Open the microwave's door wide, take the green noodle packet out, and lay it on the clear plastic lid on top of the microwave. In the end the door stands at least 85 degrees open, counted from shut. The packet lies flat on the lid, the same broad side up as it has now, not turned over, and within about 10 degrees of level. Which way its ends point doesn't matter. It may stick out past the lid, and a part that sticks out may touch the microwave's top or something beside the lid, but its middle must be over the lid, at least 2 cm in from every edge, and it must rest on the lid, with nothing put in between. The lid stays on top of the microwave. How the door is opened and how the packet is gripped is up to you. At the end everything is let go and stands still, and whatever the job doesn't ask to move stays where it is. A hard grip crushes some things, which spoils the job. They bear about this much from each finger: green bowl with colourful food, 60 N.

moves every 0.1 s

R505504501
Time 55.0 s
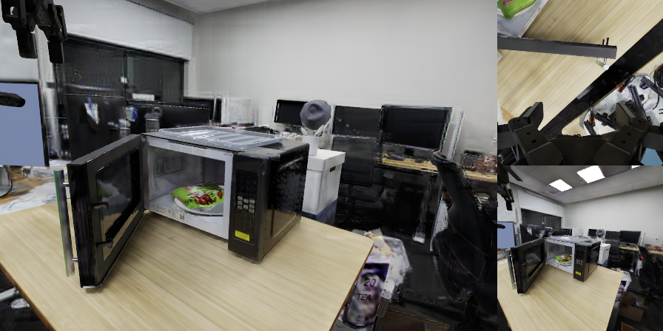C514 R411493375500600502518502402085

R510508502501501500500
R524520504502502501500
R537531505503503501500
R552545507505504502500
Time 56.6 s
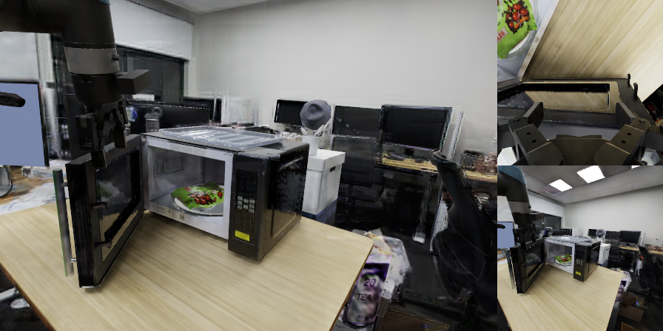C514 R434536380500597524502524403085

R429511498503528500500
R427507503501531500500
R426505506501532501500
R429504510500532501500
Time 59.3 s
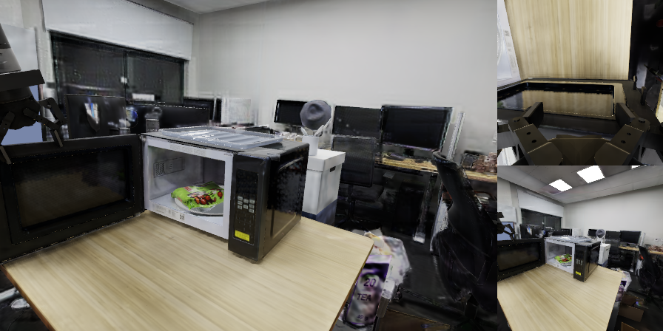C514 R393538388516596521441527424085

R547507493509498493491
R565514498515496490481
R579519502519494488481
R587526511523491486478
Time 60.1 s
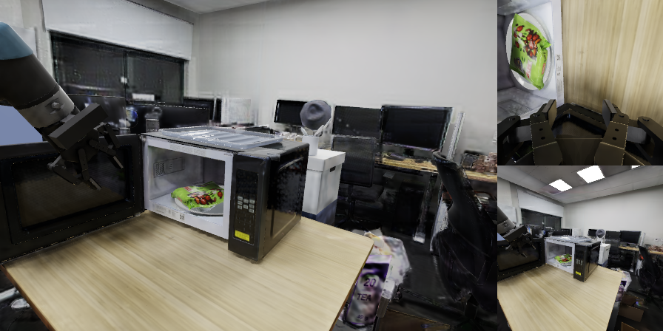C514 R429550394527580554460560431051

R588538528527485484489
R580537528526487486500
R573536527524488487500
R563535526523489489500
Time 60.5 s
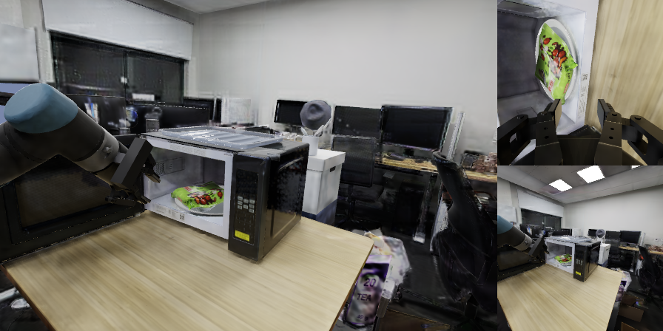C514 R449559402528563573475578442044

R556533526521490491500
R548530525519492492500
R543527523517493493500
R534521518514494495500
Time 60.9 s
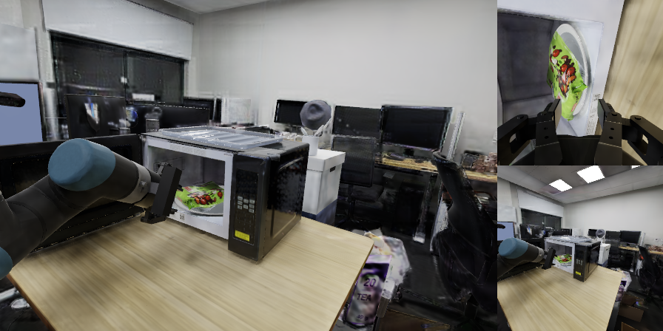C514 R461566408526548584485588454044

R527516514511495496500
R518511508507497497500
R512506505504498498500
R508503502
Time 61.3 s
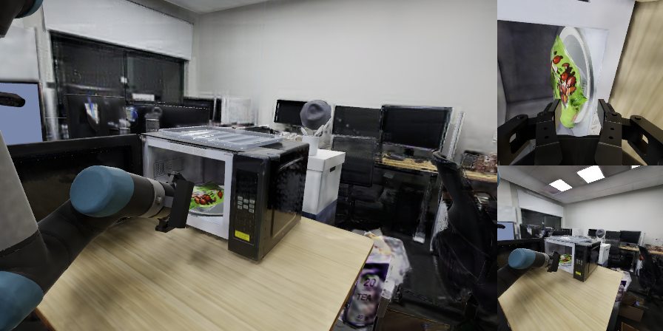C514 R465570411524542588489591460044

R505500500
R504499500
R503499499
R503499499
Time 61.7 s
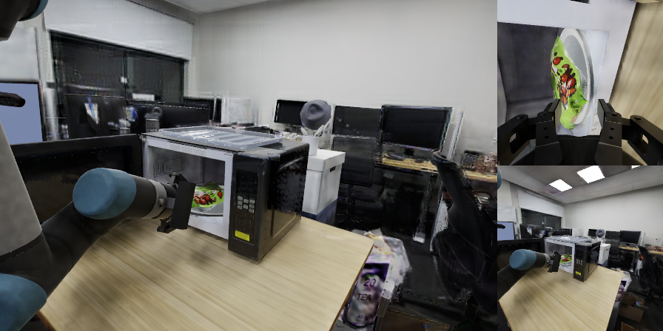C514 R466570411524541588489591460044

R503499499
hold
hold
hold
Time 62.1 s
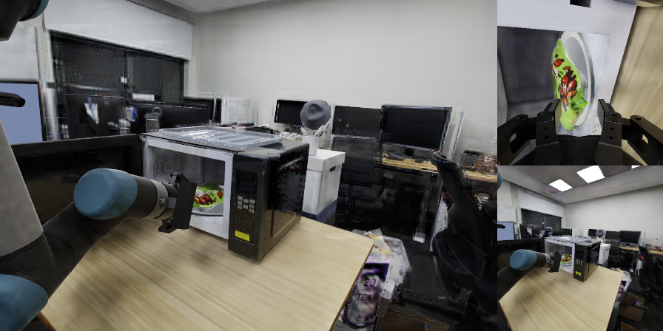C514 R467569411524541588489591461044

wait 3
R498502503500501500500
R498504506500502500500
R496508514500504500500
R495512522500505500500
R496513527500506500500
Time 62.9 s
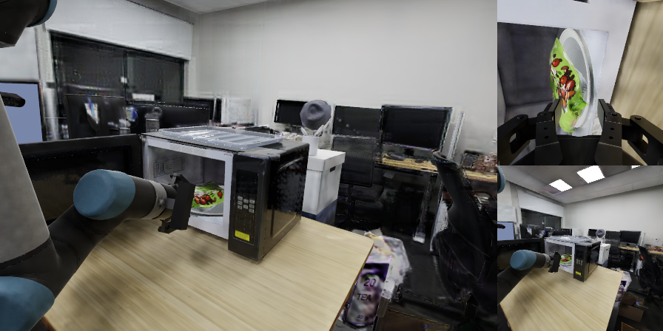C514 R466571413526541587488591461044

R497513530500506500500
R500510530501504500500
R503506529
R504504526
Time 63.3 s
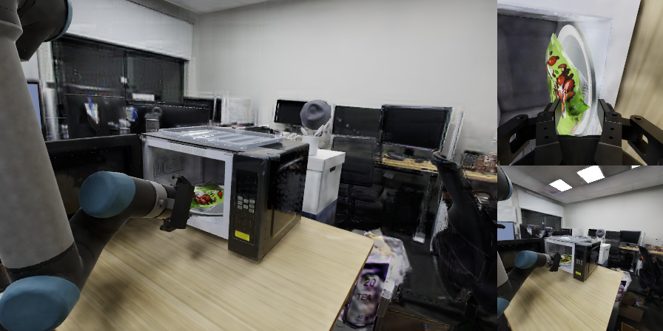C514 R466573419530541586487591461044

R505502523
R504501518
R503501514
R501502509500500500488
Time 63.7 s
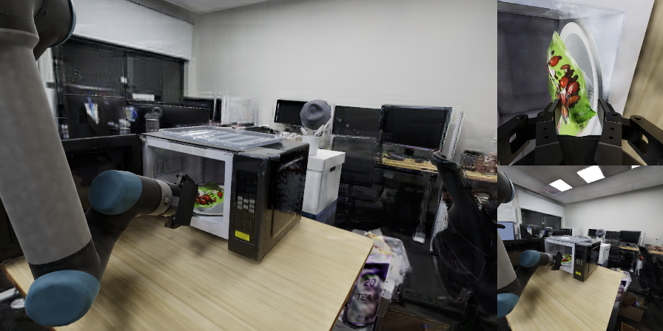C514 R468574424530540586486592462044

R500503506500500500488
R499504503500500500460
R499504501500500500460
R498503501500500500466
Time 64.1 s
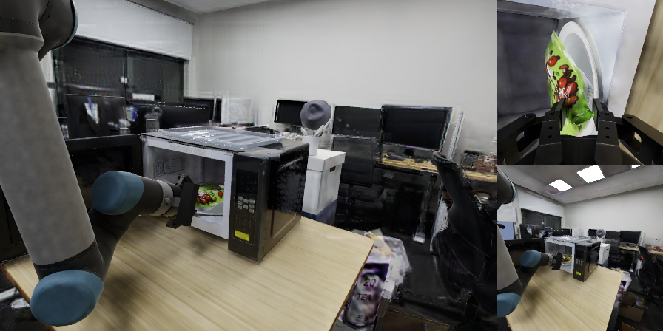C514 R468575425530540586486592462030

R498502501500500500468
R499502501500500500473
R499502501499500500473
R498499500499500500473
R498496499
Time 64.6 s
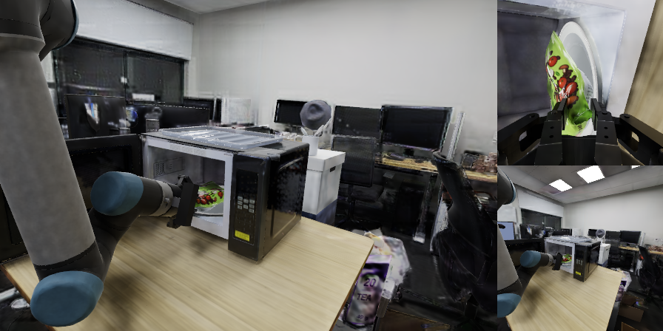C514 R468575425531540586487592462027

R497490497
R497484495
R497483495
R497482494
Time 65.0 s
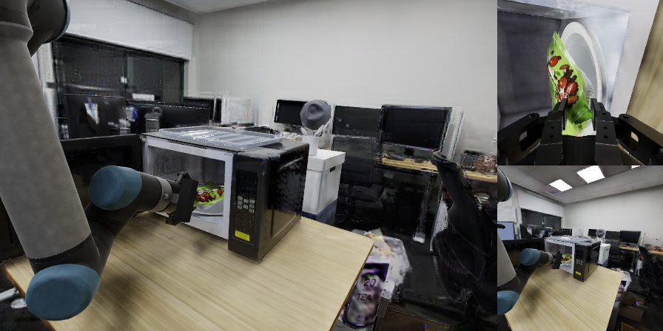C514 R467572424530541586486591461027

R498486496
R498490497
R499494498
R499496499
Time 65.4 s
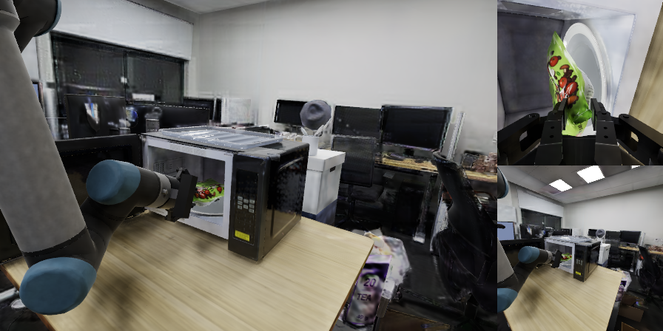C514 R467570424530541586486591461027

R499497499
R499497499
R499497499
R499498499
hold
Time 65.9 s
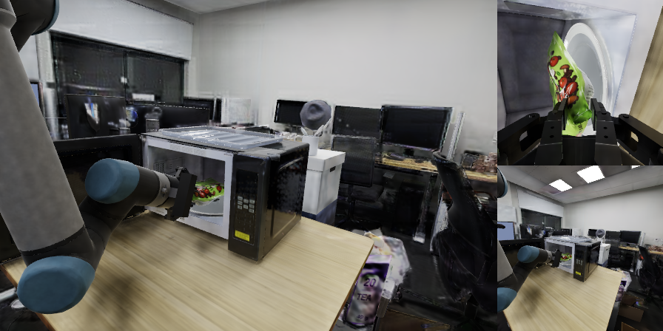C514 R467569423530541586486591461026

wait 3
R498499497
R495497493499501501490
R487493482497503502490
R480490472494504503490
